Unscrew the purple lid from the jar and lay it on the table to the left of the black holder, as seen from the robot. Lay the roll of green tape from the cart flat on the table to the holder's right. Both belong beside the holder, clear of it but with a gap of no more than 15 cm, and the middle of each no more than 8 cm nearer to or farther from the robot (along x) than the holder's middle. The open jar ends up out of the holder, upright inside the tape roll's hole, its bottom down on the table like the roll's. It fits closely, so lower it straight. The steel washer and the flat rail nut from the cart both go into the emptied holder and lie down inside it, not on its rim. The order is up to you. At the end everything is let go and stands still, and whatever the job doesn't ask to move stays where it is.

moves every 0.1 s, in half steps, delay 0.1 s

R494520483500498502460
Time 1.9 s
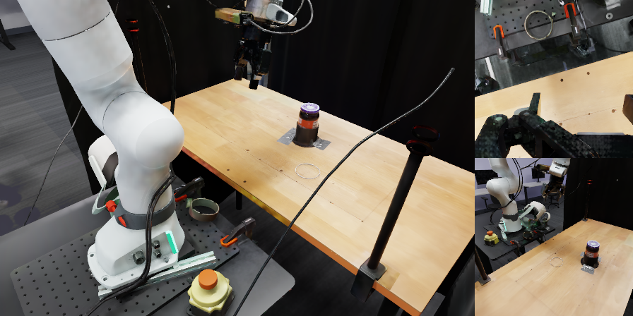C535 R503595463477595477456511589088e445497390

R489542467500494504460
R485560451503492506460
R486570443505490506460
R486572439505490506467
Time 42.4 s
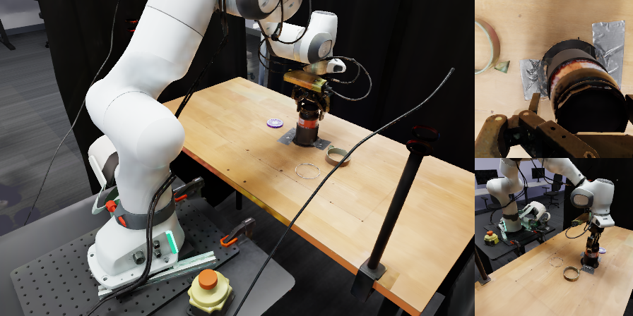C535 R562646516500600501425499566088e495526433

R498502502
R498504504
R500504504
R500502504
R502502504
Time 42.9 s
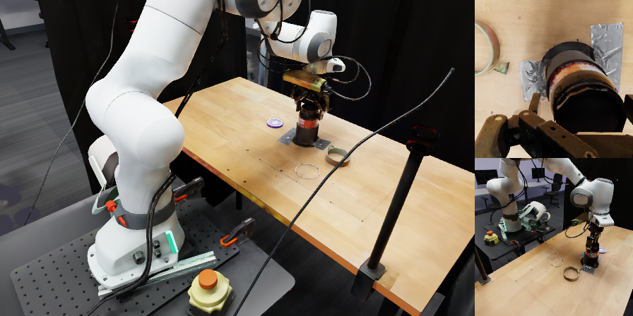C535 R561646516500600501425499566088e494525432

R502502504
R502502504
R502502504
R502502504
R502502504
R502502504
R504502502
R504504502500500500460
R504504502500500500460
R502504504500500500460
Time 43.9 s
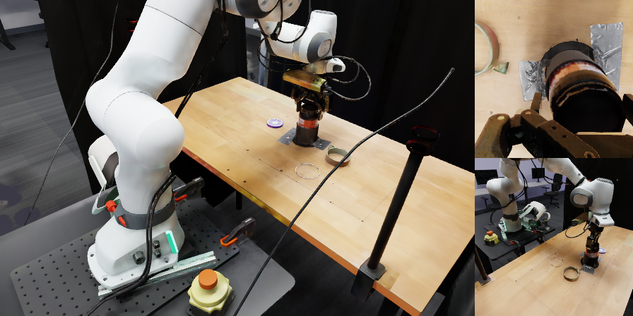C535 R561646516499600501425499566080e495525432

R502502504500500500460
R502502502498500500460
R502502502498500500460
R502502502498500500460
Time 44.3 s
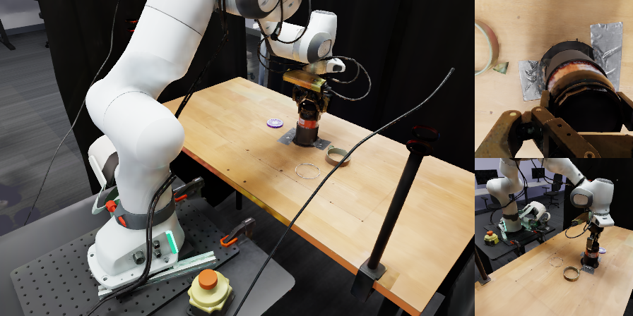C535 R561646516499600501425499566071e495525432

hold
R500484500
R500468500
R500450500
R500434500
R500420500
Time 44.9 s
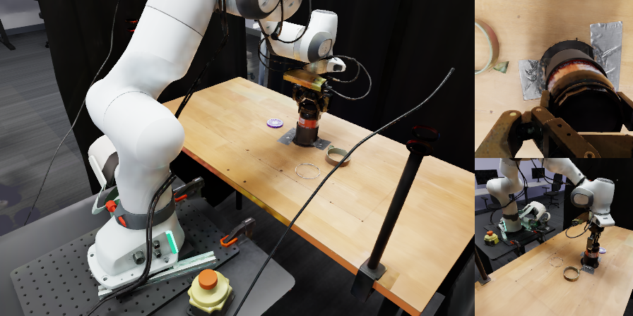C535 R561645516499600501425499566071e495525433

R500408498
R500400498
R498396496
R498396496
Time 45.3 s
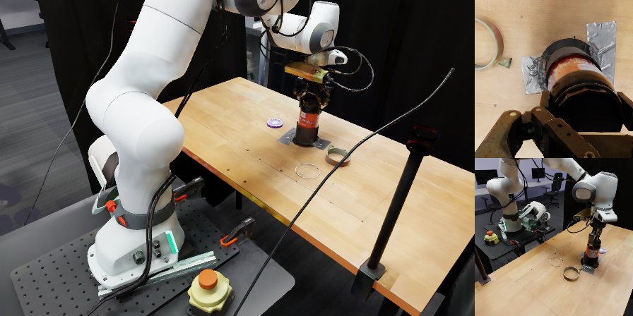C535 R562639517499600500425499566071e494524432

R497398494
R495418494
R495436492
R493454491
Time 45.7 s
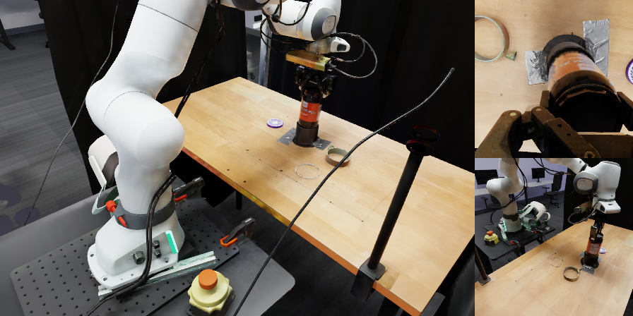C535 R562630517500600500425500566071e492521430

R493464489
R491466489
R491466489
R491468489
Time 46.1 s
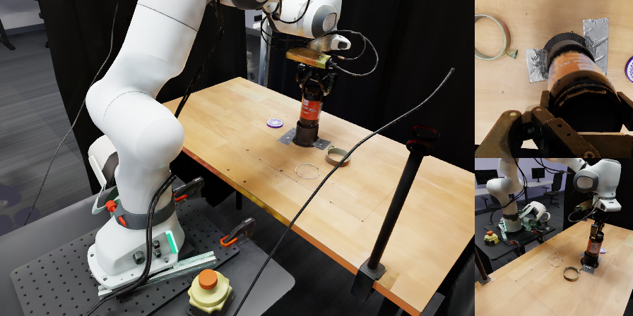C535 R563628517500600500425500566071e491521430

R491474491
R493486493
R495498494
R495506494
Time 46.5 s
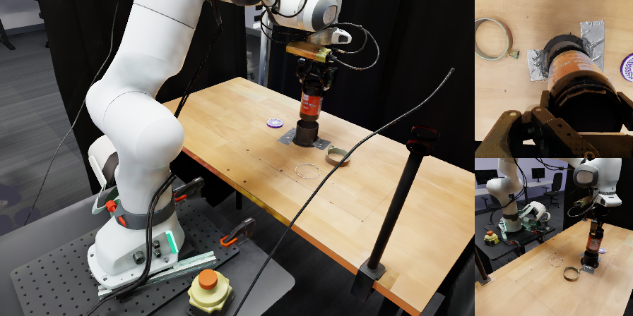C535 R562624517499600500426499567071e490519428

R498510496
R500506498
hold
R504500504
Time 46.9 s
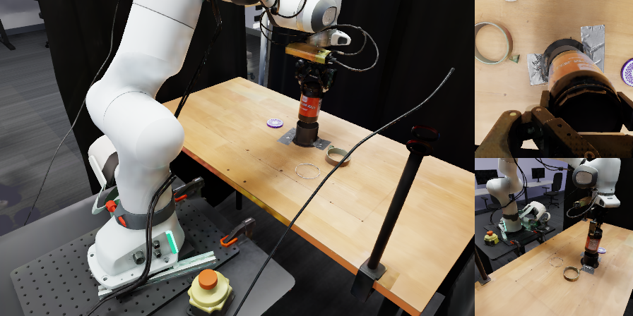C535 R561625515499600499425499566071e490519428

R505498506
R503498506
R518498482
R534500460
R546500437504500498490
R552502422
R552502418
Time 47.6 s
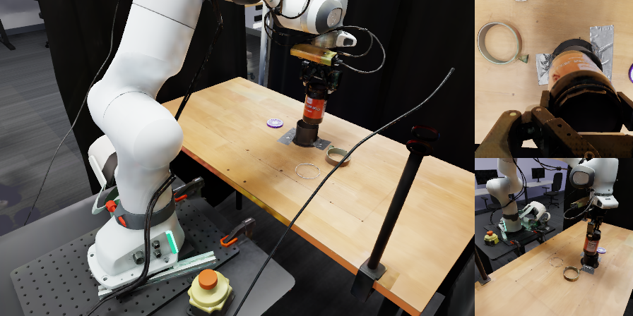C535 R566624511499600501425499566071e491518426

R548500419502500496490
R546500421
R544500423503500494490
R544506423504500496490
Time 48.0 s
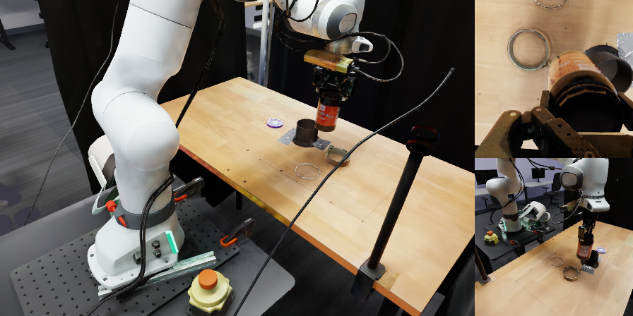C535 R574625498500600502425499566071e492516421

R544512425504500496490
R531510447
R526524457
R519532470
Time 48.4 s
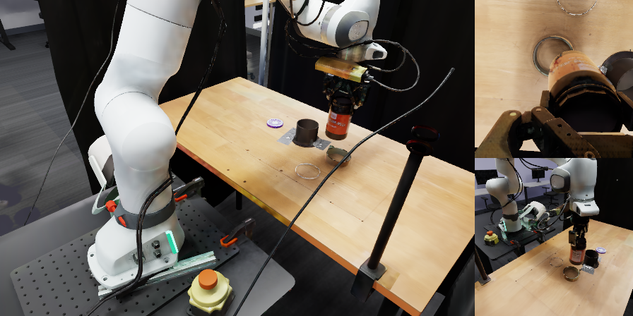C535 R580626488501600503425499566071e492514417

R515536474
R514538480
R515538488
R515538494
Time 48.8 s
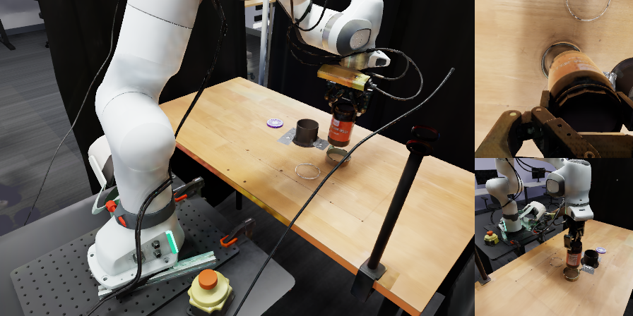C535 R581630484501600503425499566071e493515416

R514534499
R514534501
R514532501
R514532503
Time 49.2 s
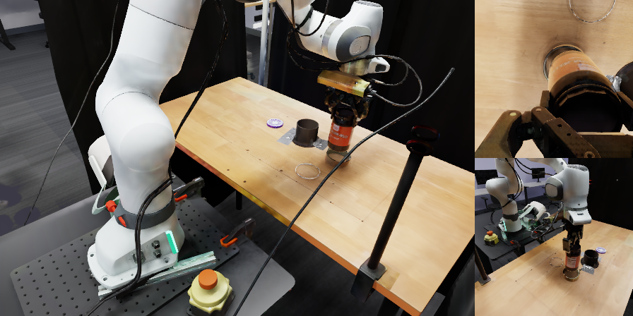C535 R581633483501600503425499566071e494515417

R512530503
R512524503
R512518503
R512514501
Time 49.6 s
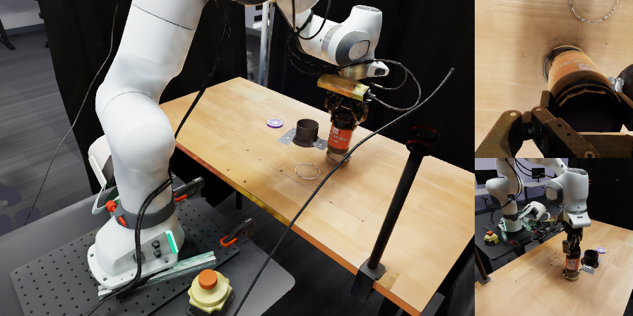C535 R582636483501600504425498566071e495516417

R512512501
R512510501
R508508503
R505504506
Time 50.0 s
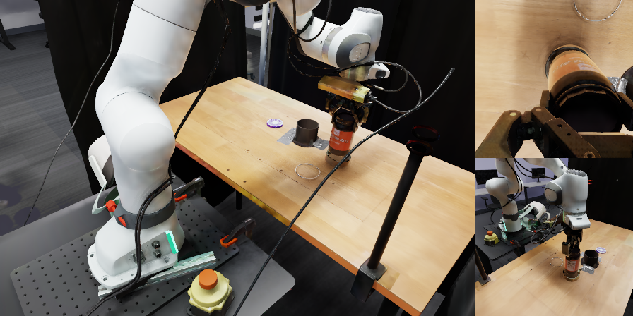C535 R583637482502600504425499566071e496517417

R503500508
R503498508
R503496506
hold
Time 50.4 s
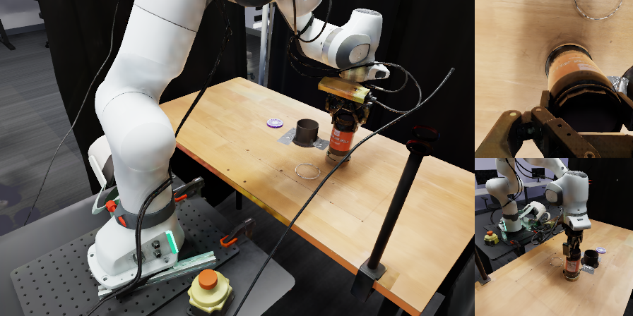C535 R583638483502600504425499566071e496517418

hold
R500500496
R498502496
R498500496
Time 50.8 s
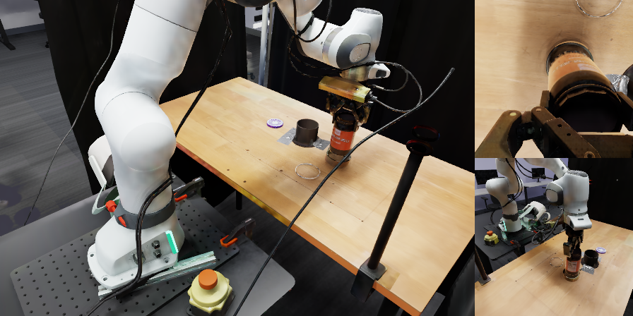C535 R583637483503600504425499566071e496517418

R496500498
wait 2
R498504500
R500510502
R500514504
R502518504
R502520504
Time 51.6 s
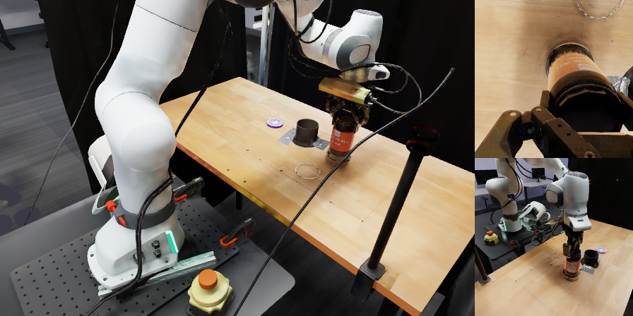C535 R583639483502600503425499566071e497518418

R502518504
R504518504
R505518506
R507518505
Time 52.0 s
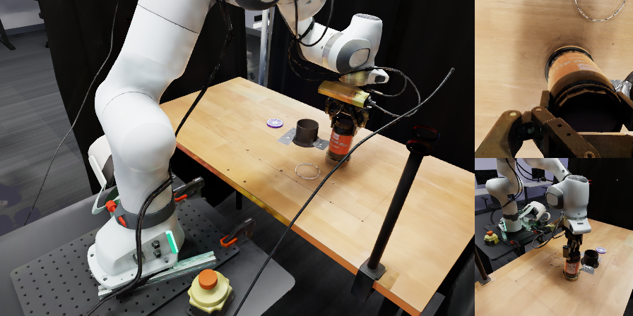C535 R583641483501600503425499566071e498519419

R507518505
R507520505
R507520505
R506520503
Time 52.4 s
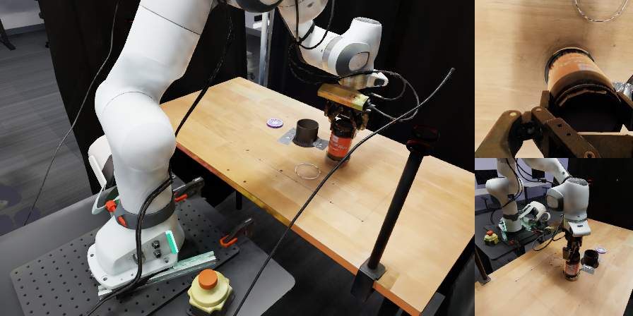C535 R583644483500600503425498566071e498520419

R504522504
R504520504
R504514504
R504508502
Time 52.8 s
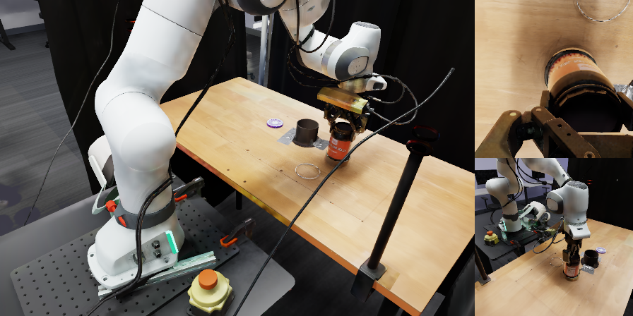C535 R582646483500600503425498566071e499521420

R504504502
R504502502
R502504502
R500504498
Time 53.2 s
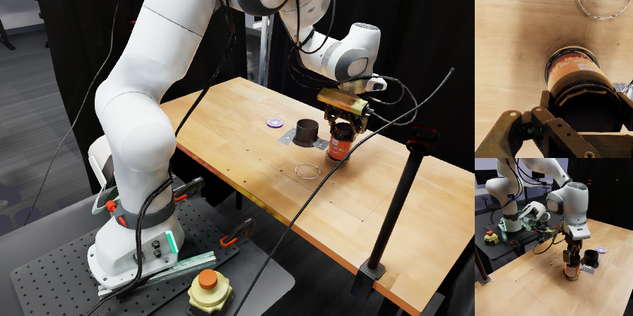C535 R583647484501600504425498566071e500521420

R500502498
R498502496
R498502496
R498502496
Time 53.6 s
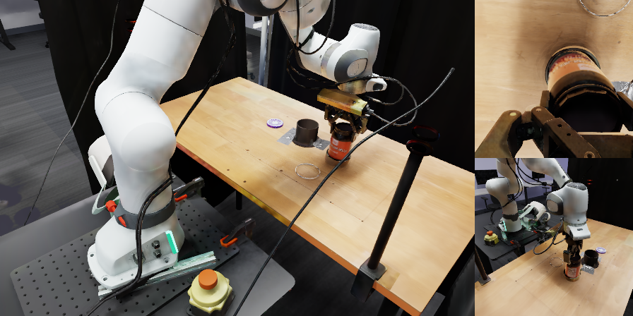C535 R583647484502600504425499566071e500521420

R497502494498500500517
R497502494498500500517
R497502494498500500517
R497502494498500500511
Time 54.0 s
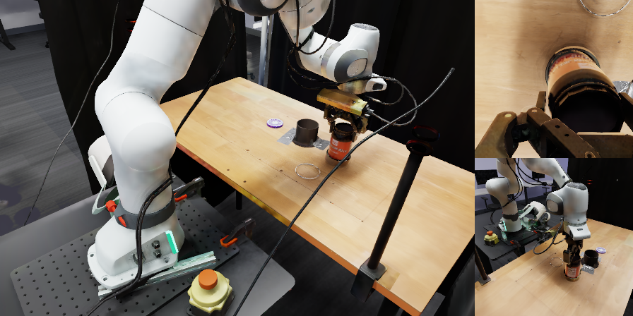C535 R584647484502600504425499566082e500521420

R496472496
R496444496
R492418497
R485402494
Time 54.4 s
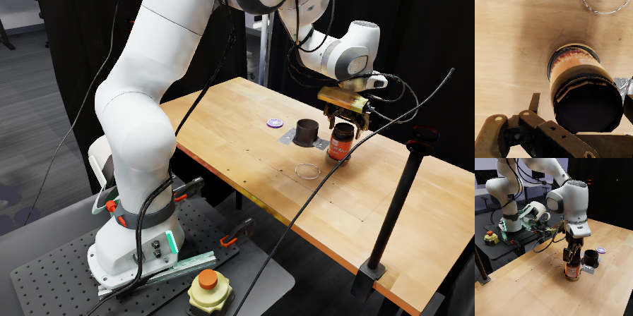C535 R584644484504600504425500566088e498520420

R459412492
R435428493
R409464491497498506500
R391490491497498508500
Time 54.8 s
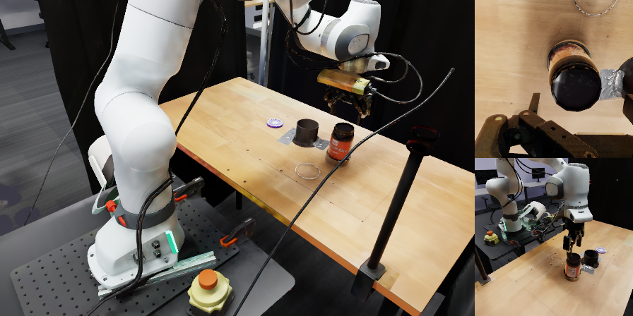C535 R582631484505600504425501566088e492514417

R385508492493498511500
R385512492489498513500
R391512493488498515500
R392510491484498516500
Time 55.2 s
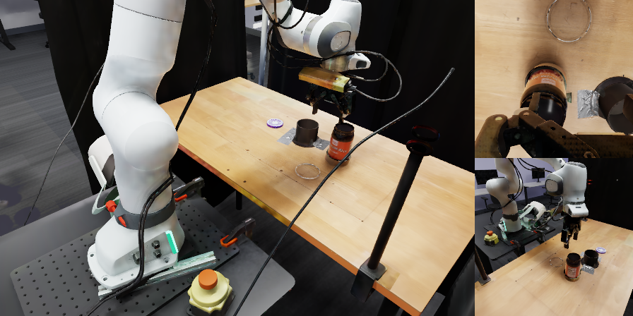C535 R567632483501600501425500566088e486510415

R394508491482496516500
R394508491482496516500
R394506491482496516500
R396506491482496516500
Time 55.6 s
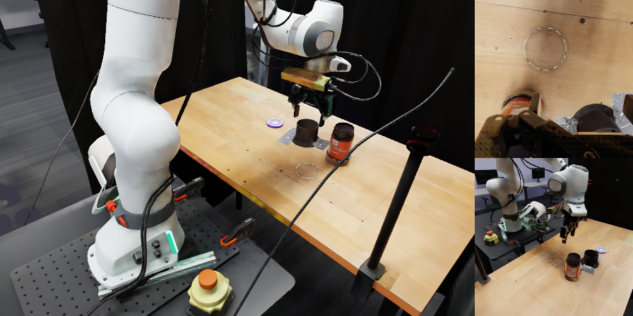C535 R552634483494600493424500565088e482508416

R398506491482496516500
R398506491482496516500
R399506493482496516500
R399504493482496516500
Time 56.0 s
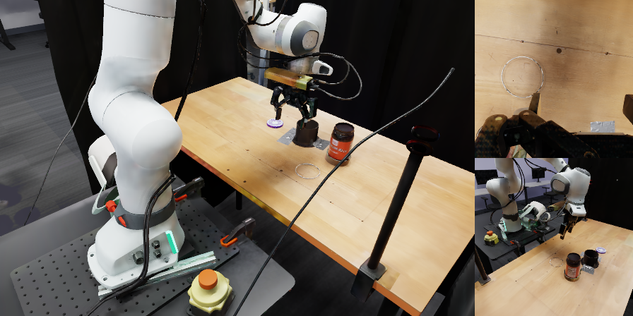C535 R537637482488598484423500563088e479507416

R397504493482496516500
R397502493482498516500
R397502495482498516500
R397502495482498518500
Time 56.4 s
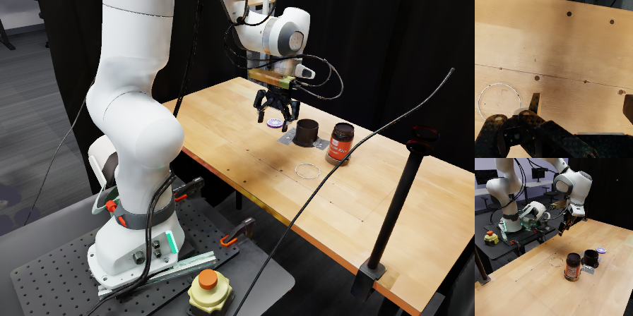C535 R523639481482595476422501562088e477507418

R395502497482498518500
R395504499484498520500
R392504503484498520500
R390506505484500522500
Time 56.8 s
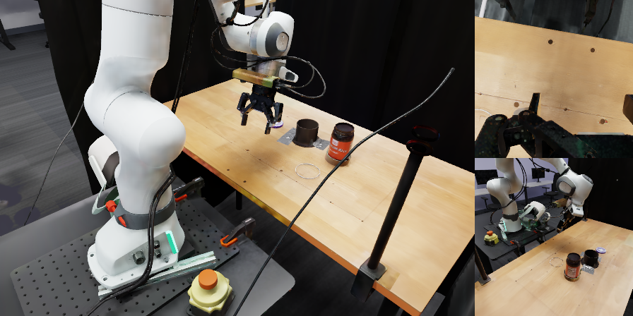C535 R510640479478592466420503560088e475507419

R388508506484500522500
R388510508484500522500
R388512508482500522500
R388510508482502524500
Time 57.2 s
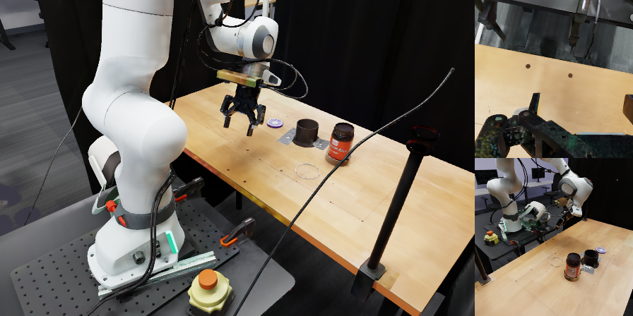C535 R495642478474587459419503558088e473507422

R388510510484502524500
R388510510484502522500
R388512510490502517500
R388512508494502515500
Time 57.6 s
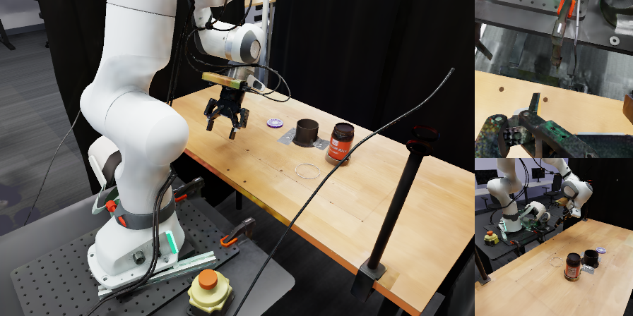C535 R481644478469582452418503557088e473508425

R388516504495504513500
R392522501499504510500
R420518506501504508500
R428522504503504508500
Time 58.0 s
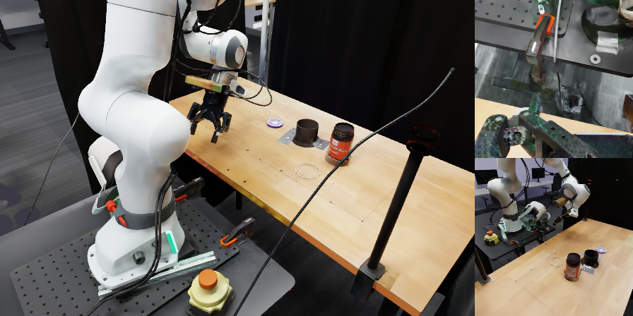C535 R468647476468580449418503557088e471509427

R436522503503506508500
R438524502503506508500
R448518505503506508500
R452518507503504508500
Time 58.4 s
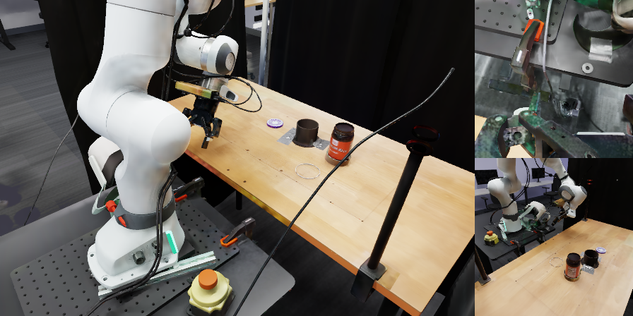C535 R461651474468580449418503557088e469509428

R458518506503504508500
R461518508503506510500
R463516508501506510500
R463516510501506510500
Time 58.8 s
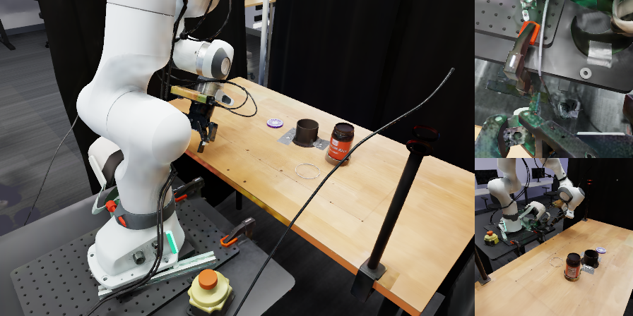C535 R458654472468580449418503557088e469509428

R465514512503504508500
R463514512503504508500
R463514512503504508500
R467510513503504508500
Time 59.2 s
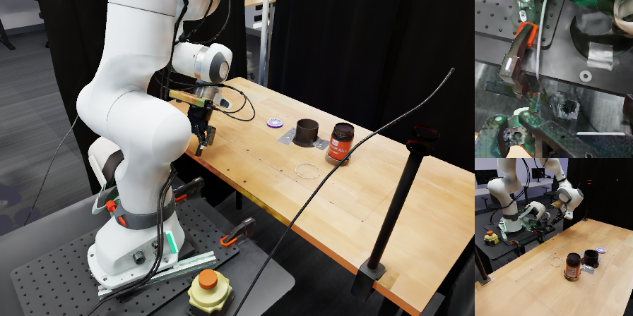C535 R457656470467580449418502557088e469509429

R470506517501506508500
R474502519501506508500
R474500521501506508500
R474500521503504508500
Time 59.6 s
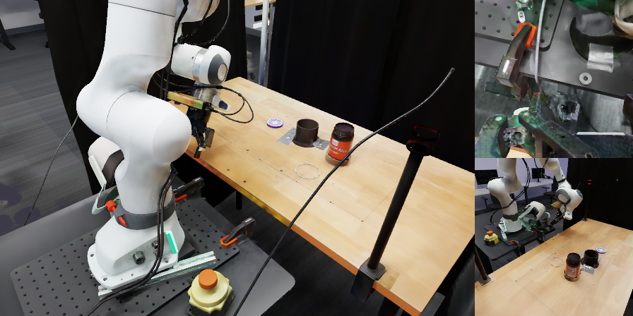C535 R456657470468580449418503557088e469510429

R476500521503504508500
R480500518503504508500
R488500515501502506500
R495500511
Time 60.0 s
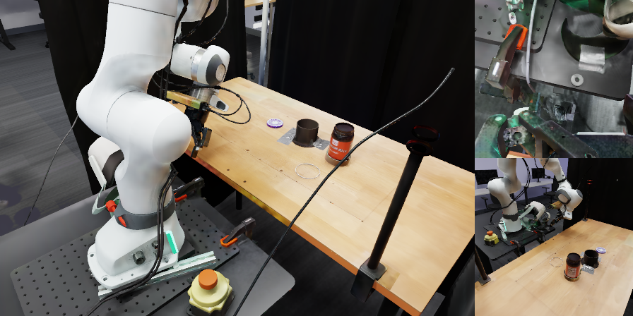C535 R453657471465580450419501558088e469510430

R501500506
hold
R502498498
R504496496
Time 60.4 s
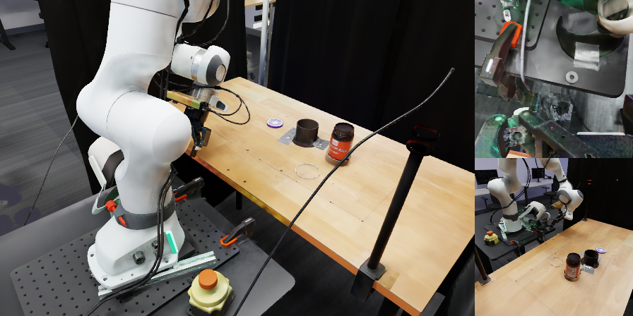C535 R452657473464579451419500559088e470511430

R502496496
R502496496
R500496496
R500496496
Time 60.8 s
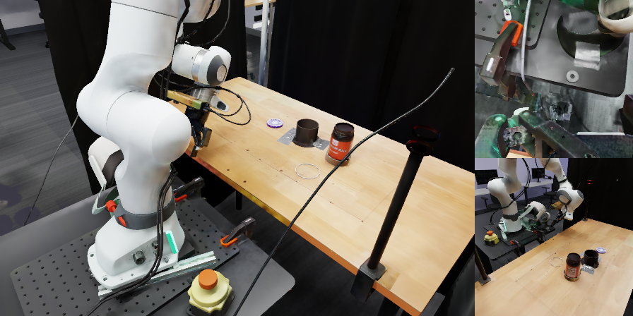C535 R453657473464579451419499559088e470511430

R500496496
R500496498
R502496498
hold
hold
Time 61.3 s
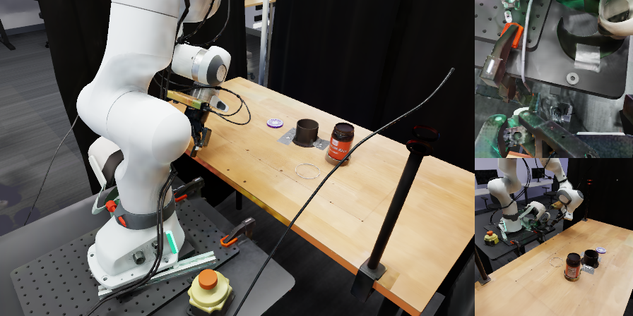C535 R452657472463579450419499558088e470511430

hold
R500500498502500500460
R500502496502500500460
R495510492500500500460
R493518487500500500461
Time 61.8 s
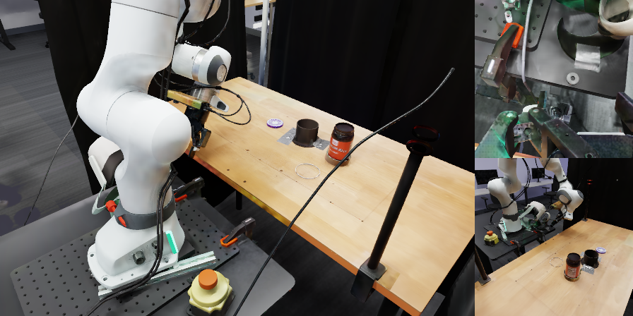C535 R453657472463579450419499558070e470511430

R483536472500500500471
R476550462502500500480
R479548468502500498490
R477548472
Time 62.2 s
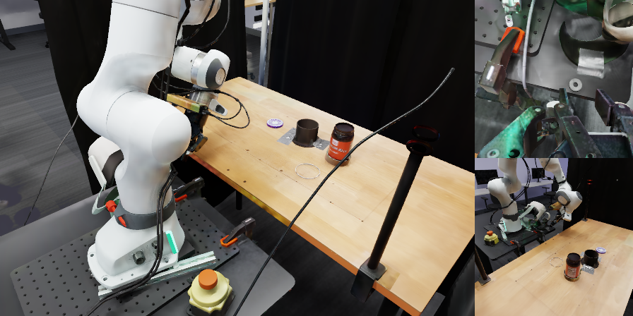C535 R451659469463578449419499558036e471511431

R479546476
R484538486
R485538488
R487536489
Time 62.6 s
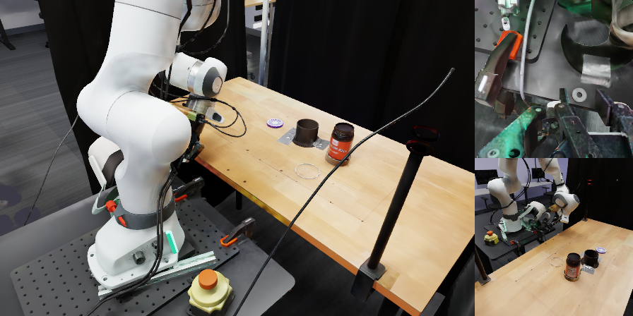C535 R449663465463577449419499558036e472512432

R489532493506500497500
R487532493
R487532493
R487532495
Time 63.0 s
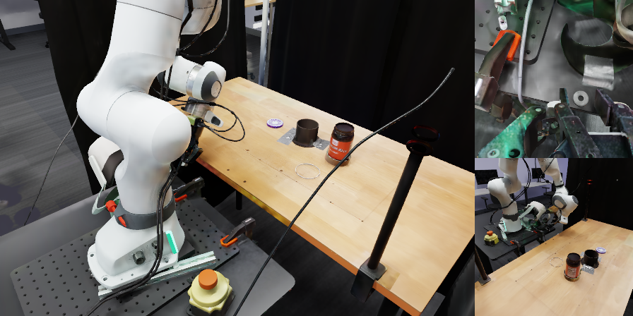C535 R448666464462578449419499558036e472513433

R487534493
R485534494
R485534494
R489530495
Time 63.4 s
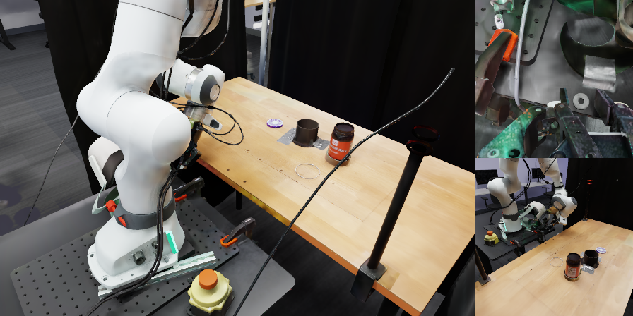C535 R446668463462578450419498559036e473514434

R492524499
R496520500
R496518500504500496500
R496518500504500496500
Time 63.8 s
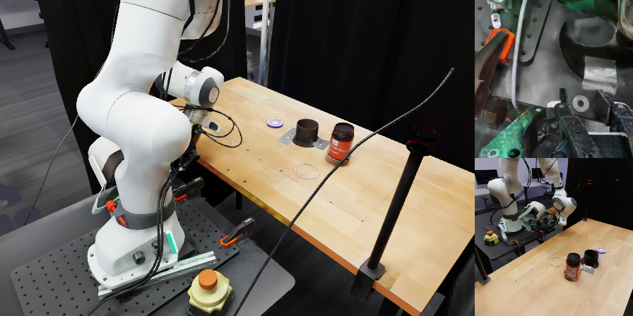C535 R446669463462577450419498558036e473515435

R496518500504500496500
R498516498
R500510496
R504506498
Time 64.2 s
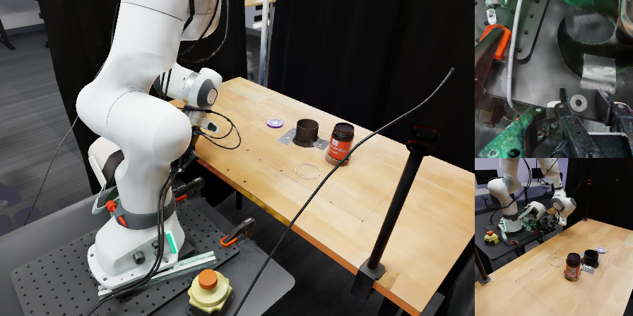C535 R445671463463579451419498558036e473515436

R504502500
R504500500
R504498500500500498465
R504496500500500498465
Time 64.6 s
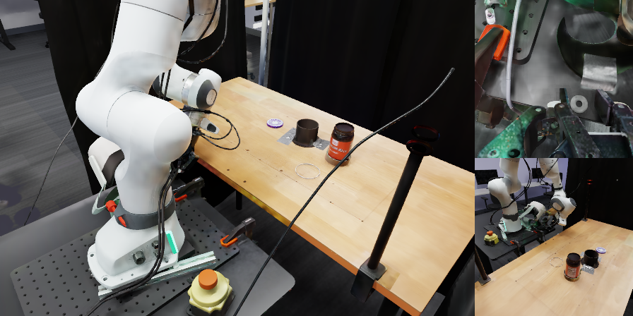C535 R445671463463579451419499558034e473515436

R504496500500500498468
R502496500500500498478
R500496500500500500482
R500496500500500500482
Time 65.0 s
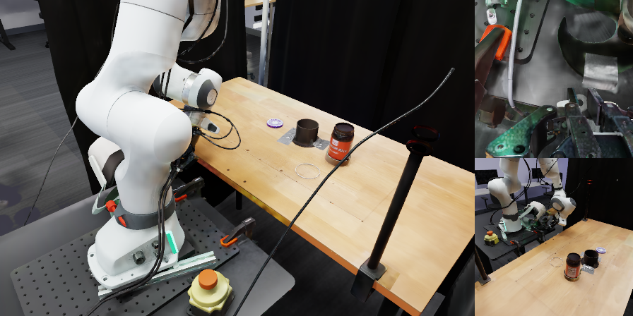C535 R445671463463579451419499559019e473515436

R502496500500498500482
R502496500
R502496500
R502496500
R502496500
R502496500
R502496500
R502496500
R504496500
R502496500
R502496500
R502496498
R502498498
R502498496
R500498496
R500498496
R500498496
hold
